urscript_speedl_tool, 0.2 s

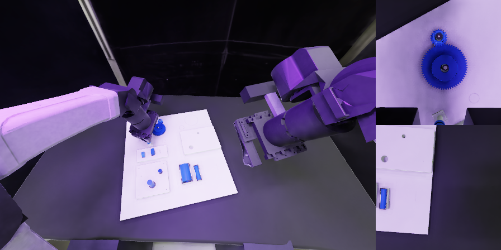R 184 326 126, -8 96 28, 96 -1 28, 74. L -156 466 251, 7 97 25, 96 0 -28, 10. Camera 510, 0 82 57, 100 0 0

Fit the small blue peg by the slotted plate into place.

speedl(in_tool([0.000, 0.000, 0.000, 0.00, 0.00, 0.00]), a=5) # right
rq_move(0) # right
speedl(in_tool([0.000, 0.002, 0.004, -0.04, -0.01, 0.02]), a=5) # left
rq_move(255) # left
